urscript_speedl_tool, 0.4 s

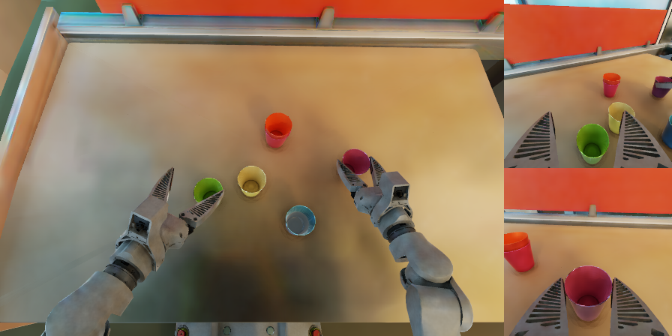R 312 721 292, -9 50 86, 99 0 11, 84. L -112 619 196, 35 50 79, 92 0 -40, 119. Base. Camera 803, 3 93 36, 100 -3 0

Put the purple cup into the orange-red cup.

speedl(in_tool([0.144, -0.134, 0.007, 0.25, -0.01, -0.16]), a=5) # right
rq_move(106) # right
speedl(in_tool([0.000, 0.000, 0.000, 0.00, 0.00, 0.00]), a=5) # left
rq_move(3) # left
set_base([0.000, 0.000, 0.000])
